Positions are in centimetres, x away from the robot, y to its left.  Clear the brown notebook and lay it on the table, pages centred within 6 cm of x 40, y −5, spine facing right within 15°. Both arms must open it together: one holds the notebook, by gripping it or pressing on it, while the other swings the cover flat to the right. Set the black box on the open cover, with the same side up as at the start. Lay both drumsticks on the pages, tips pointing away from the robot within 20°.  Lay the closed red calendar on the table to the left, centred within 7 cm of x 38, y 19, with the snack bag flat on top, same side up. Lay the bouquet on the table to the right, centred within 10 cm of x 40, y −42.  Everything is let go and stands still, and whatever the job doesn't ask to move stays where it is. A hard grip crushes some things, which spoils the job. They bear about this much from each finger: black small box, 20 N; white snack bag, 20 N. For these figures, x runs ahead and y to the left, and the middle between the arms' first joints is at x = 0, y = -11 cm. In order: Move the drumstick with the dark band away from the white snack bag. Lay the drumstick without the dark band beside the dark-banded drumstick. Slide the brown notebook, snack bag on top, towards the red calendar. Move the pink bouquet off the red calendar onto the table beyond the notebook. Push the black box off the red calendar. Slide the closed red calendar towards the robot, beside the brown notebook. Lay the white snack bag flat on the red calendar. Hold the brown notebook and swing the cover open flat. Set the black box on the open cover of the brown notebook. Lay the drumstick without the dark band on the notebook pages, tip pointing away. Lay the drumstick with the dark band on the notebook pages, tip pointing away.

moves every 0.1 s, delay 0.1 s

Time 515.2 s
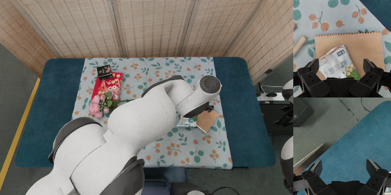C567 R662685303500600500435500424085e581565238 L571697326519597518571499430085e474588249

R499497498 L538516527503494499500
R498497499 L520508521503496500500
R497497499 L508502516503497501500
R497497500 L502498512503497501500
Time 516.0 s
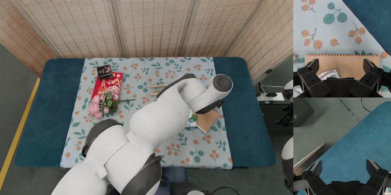C567 R663685303500600500435500424085e581565238 L583701334519596521576499435085e483602252

R498499498 L502503501
R498501498 L501503501
R498501498
R499502498
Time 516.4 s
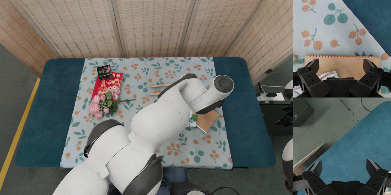C567 R662684302500600500435500424085e581565237 L583702334519596522576500435085e484603252

hold
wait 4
L504508506501501499500
L508517512502501498500
L511525517503501497500
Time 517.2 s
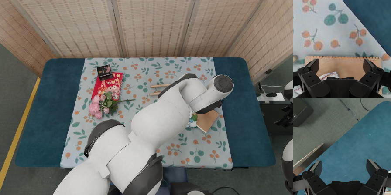C567 R662685302499600500435500424085e581565237 L583703335519596522576500435085e484604252

L513529518504501497500
L513529517504502497500
L512523513503502497500
L510517509502502498500
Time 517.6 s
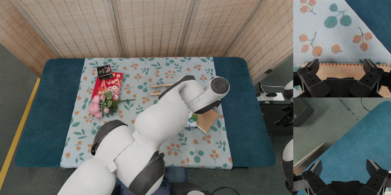C567 R662685302500600500435500424085e581565237 L585711339520595524576500436085e486611254

L508513507502502498500
L506510505502502499500
L505509504502502499500
L504508503502502499500
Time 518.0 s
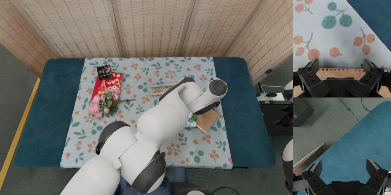C567 R662685302500600500435500424085e581565237 L586715340521595525577500436085e487616255

L504508503
L503509503
L503508503
L503505503
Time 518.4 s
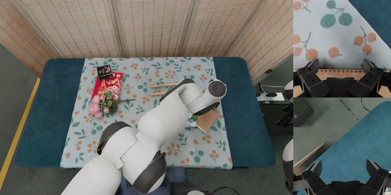C567 R662685302500600500435500424085e581565237 L587717340521594525576500436085e488617255

L503503503
L503501503
L503500503
L503500503
L503501502
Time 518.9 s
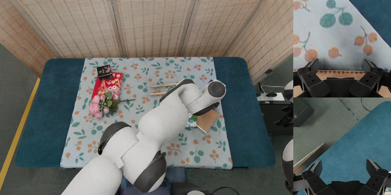C567 R662685302500600500435500424085e581565237 L587718340522594526576500435085e488618255

L502502501
L501502501
hold
hold
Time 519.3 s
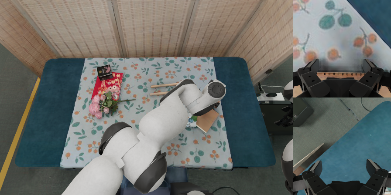C567 R662685302500600500435500424085e581565237 L587718340522594526576500435085e488619255

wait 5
L497499496499500501500
L494498493498500501500
L492498490497501502500
L489499486497502502500
L486499480496503503500
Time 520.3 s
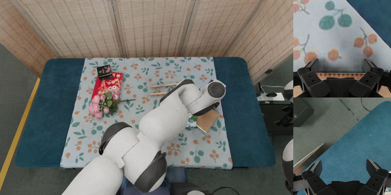C567 R662685302500600500435500424085e581565237 L587718340522594526575501434085e488619255

L483497475495505504500
L480495471494507505500
L478494467493509505500
L474495463492510506500
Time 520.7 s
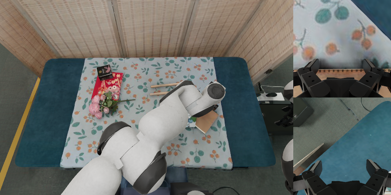C567 R662685302500600500435500424085e581565237 L586719337521595524572502430085e487616255

L472497461491511507500
L470498460491512507500
L469498459491513508500
L468498459492513508500
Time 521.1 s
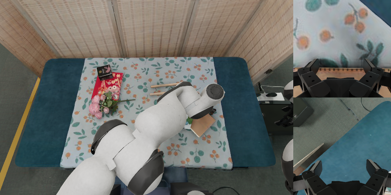C567 R662685302500600500435500424085e581565237 L581719330518597518564502423085e485610255

L467497459492513508500
L467497460492513508500
L466496461493513508500
L465496463493514509500
